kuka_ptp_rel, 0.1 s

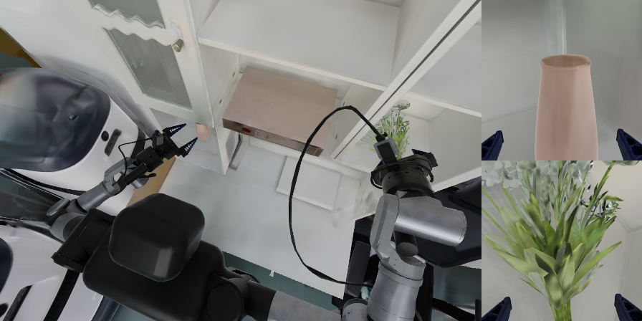R joints 68 -109 -107 -86 87 -64 53, 489 -525 573, 84 -11 -53, 35 -64 68, 75. L joints 0 53 -9 -125 1 5 43, 473 175 335, 86 -50 8, -51 -86 0, 85. Camera 82 -196 1159, 38 14 -92, 34 -94 0

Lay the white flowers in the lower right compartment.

R: PTP_REL {A1 -0.97, A2 3.57, A3 -0.64, A4 -2.41, A5 -1.35, A6 -1.66, A7 -0.81}
R: GRIP(75.9)
L: PTP_REL {A1 5.25, A2 0.54, A3 3.14, A4 -2.16, A5 0.10, A6 -2.19, A7 -0.19}
L: GRIP(85.4)
